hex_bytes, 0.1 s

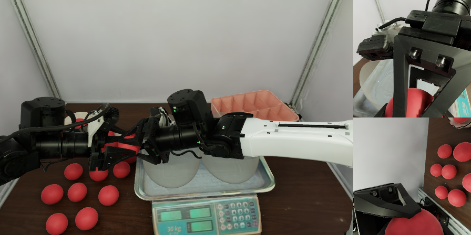R -116 399 378, -92 36 16, 37 93 7, 49. L -115 396 377, 90 31 32, 29 12 -95, 52. Camera 657, 0 64 77, 100 0 0

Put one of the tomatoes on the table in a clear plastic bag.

800800800800800800814800800800800800800276
